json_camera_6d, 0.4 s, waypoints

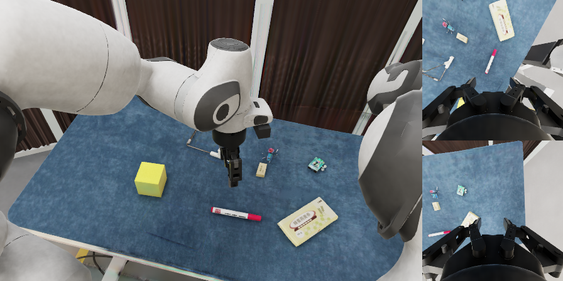R 454 56 817, 0 65 76, 92 30 -26, 55. L 43 72 815, 3 74 67, 18 65 -73, 85. Camera 872, 0 -66 -75
{"right": {"position": [0.454, 0.056, 0.817], "rotation": [0.403, -0.697, 0.593, 0.915, 0.305, -0.264], "gripper": 0.055}, "left": {"position": [0.043, 0.072, 0.815], "rotation": [0.982, -0.146, 0.116, 0.184, 0.654, -0.734], "gripper": 0.085}}

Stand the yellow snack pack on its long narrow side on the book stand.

{"right": {"position": [0.477, 0.049, 0.845], "rotation": [0.236, -0.732, 0.639, 0.972, 0.180, -0.152], "gripper": 0.056}, "left": {"position": [0.231, 0.133, 0.871], "rotation": [0.885, -0.353, 0.303, 0.450, 0.489, -0.747], "gripper": 0.085}}
